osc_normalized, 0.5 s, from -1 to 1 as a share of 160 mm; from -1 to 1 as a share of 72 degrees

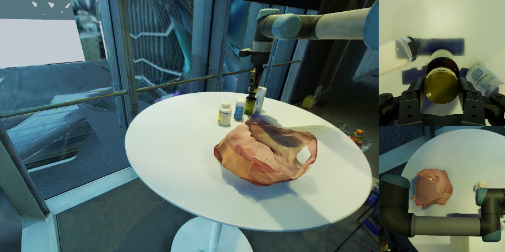R 779 -262 135, 0 0 -100, 31 -95 0, 37. Camera 307 477 393, 68 -53 -50, -61 -80 2

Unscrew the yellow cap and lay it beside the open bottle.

[-0.010, -0.001, 0.004, 0.000, 0.000, 0.000, 1.00]
